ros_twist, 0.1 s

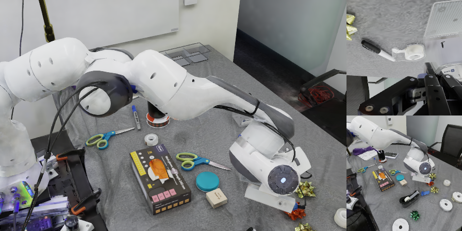R 728 -294 94, 52 58 -63, -67 73 13, 4. Camera 113 -830 882, 35 71 -61, 90 -45 -1

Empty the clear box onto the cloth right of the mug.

twist: {linear: {x: 0.001, y: -0.002, z: -0.013}, angular: {x: 0.00, y: 0.02, z: 0.01}}
gripper: {position: 0.000}
